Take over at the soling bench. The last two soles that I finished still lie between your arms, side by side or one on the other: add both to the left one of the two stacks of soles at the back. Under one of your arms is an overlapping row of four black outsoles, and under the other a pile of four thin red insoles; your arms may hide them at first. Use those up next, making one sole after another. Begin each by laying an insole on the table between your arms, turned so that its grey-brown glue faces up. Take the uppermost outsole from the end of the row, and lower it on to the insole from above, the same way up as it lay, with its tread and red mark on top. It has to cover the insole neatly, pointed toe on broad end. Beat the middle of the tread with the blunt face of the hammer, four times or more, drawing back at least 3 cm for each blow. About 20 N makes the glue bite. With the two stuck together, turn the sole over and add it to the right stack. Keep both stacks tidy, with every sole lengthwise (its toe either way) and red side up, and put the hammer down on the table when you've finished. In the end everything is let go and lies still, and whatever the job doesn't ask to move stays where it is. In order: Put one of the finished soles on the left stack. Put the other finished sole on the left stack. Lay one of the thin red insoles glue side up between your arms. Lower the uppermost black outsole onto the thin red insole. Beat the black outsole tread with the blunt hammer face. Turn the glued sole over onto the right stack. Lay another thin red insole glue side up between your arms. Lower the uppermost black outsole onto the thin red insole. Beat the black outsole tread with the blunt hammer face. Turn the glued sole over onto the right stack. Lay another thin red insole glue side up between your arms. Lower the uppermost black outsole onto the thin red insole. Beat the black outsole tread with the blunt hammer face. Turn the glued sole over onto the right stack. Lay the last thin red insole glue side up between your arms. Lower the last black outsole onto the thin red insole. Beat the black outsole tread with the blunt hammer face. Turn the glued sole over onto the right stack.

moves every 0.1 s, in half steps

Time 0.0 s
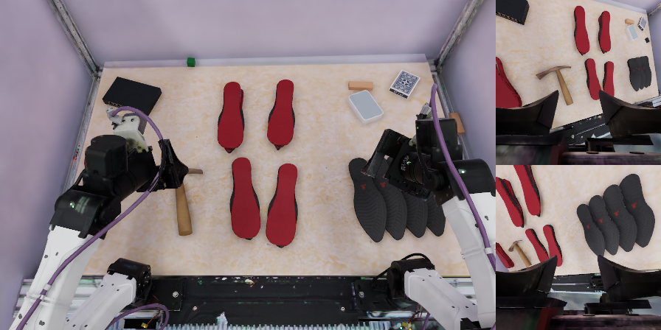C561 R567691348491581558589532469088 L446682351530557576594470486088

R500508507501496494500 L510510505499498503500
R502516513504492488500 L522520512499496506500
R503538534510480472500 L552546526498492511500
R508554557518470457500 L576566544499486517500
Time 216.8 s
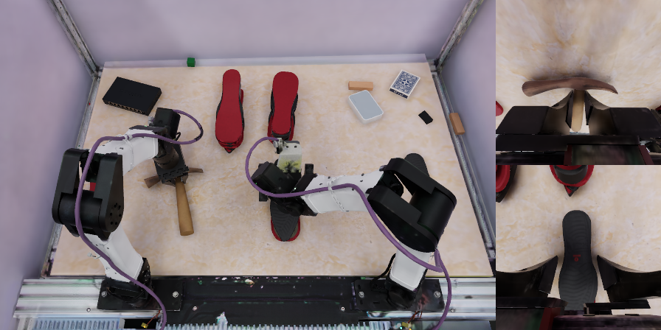C561 R514735364502570571600500497086 L440737369498597523596495528023

hold
hold
hold
R502500499500500500460 L500500500501502502530
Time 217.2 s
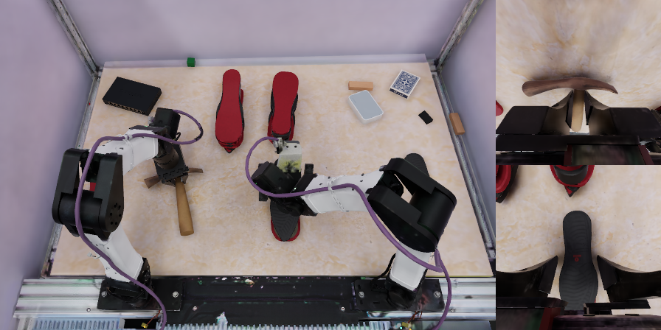C561 R514735364502570571600500496081 L440737370498597524596495528023

R502500499500500500460 L500500500503502501530
R502500499500500500460 L500500500500502500527
R500500500500500500467 L500502493
R500500500500500500467 L501502490
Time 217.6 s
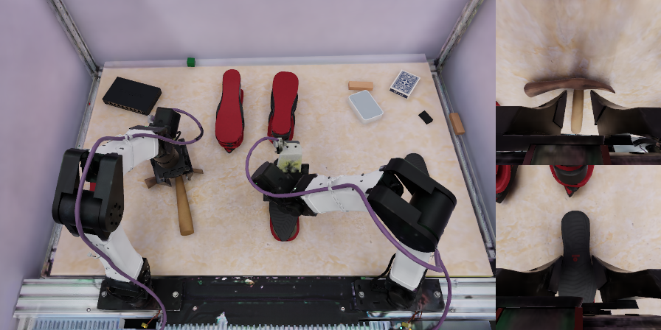C561 R514735365502570571600500496064 L440737371498597526596495528051

R500500500500500500467 L501502490
L501502490
R500488500 L501502490
R500474500 L501502490
R500440500 L499502491
R501406502 L498500494
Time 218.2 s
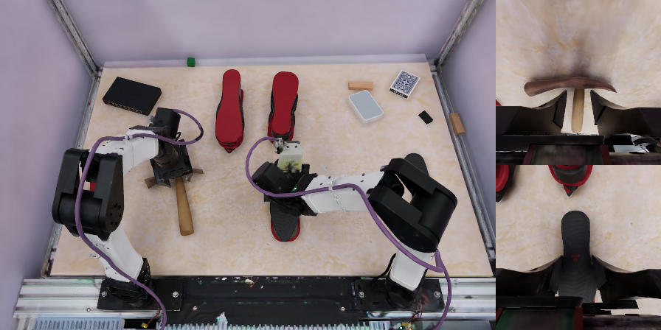C561 R515734364504571570600499496064 L439737370497597524596496527051

R498374504504496499490
R491354508511494502490
R494370506523482495490 L503488501
R503396501530472483490 L501478502
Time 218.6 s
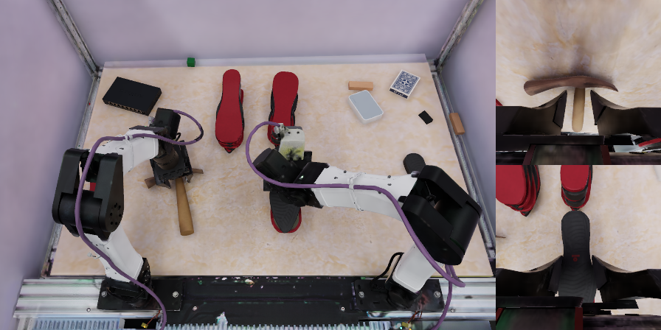C561 R514717365500567574600500500064 L439737369497597523596496527051

R505424497542458473490 L501446502
R507440500553450468490 L501414509
R502442506560444468490 L506384517508500497500
R489428517568442472490 L508370523510500493500
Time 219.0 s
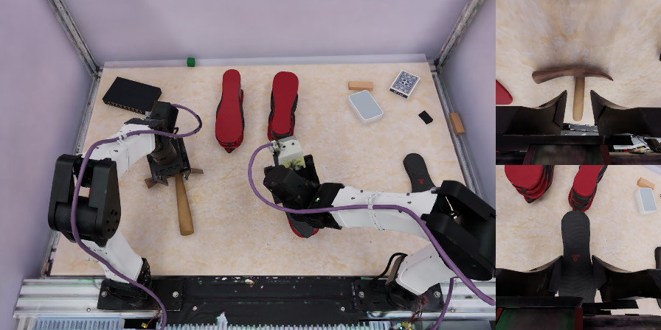C561 R518716361493557582597483520064 L439730368497598521596497527051

R478412524572442479490 L521382515507502481537
R471402526576440484490 L531400504504506469537
R468398521576438484490 L555420500502512448526
R463396517577434486490 L568430506504514433500
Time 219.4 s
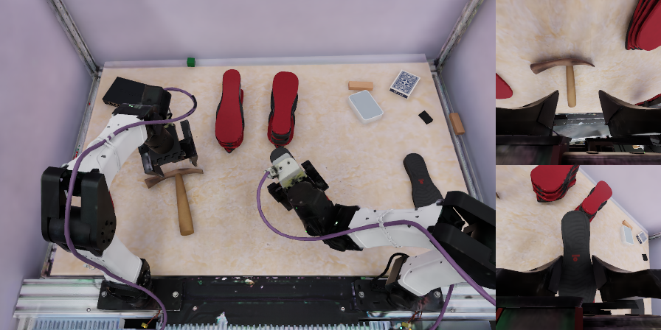C561 R519713361473536589581458541064 L445716369513596523595482524087

R460394512577430486490 L581430514508516421500
R463390512578430488490 L591426519511520414500
R463386510579428489490 L599422524515522409500
R462384503579426489490 L601418527518522407500
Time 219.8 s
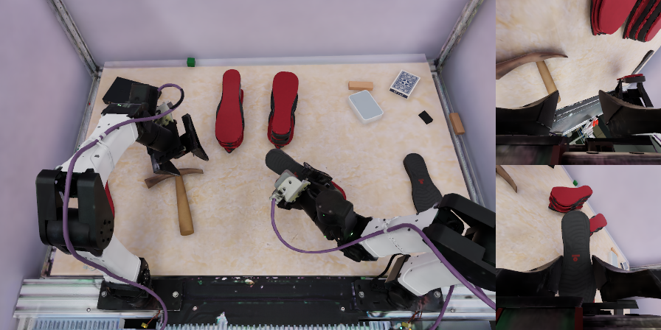C561 R519709362450519585560437549064 L456709369548585520584448518087

R460388497581424488490 L601420527519522404500
R460392490581422485490 L598428522516522404500
R460398483582420483490 L596432519513522403500
R460404476581418481490 L594432520511520402500
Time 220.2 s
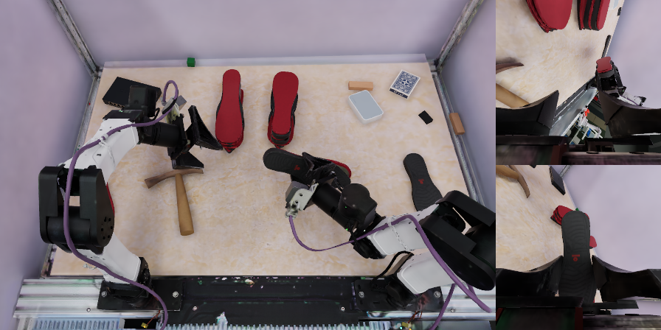C561 R519703364429506570538419546064 L469702370580557519557418509087

R460406468582416480490 L591426519511520402500
R462412463581414478490 L591418519512522401500
R464418459583414477490 L586418508515524414500
R464416459585414476490 L585418495516524423500
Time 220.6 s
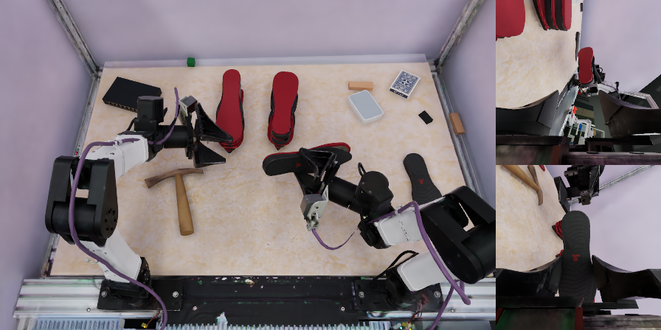C561 R518698362411501545515406531064 L479698373595526517525403507087

R445420464580422479490 L581428474516522437500
R428432463571430480490 L580436450513520451500
R409456466548446486490 L569444441514516462500
R402474473531464492490 L556450442513514472500
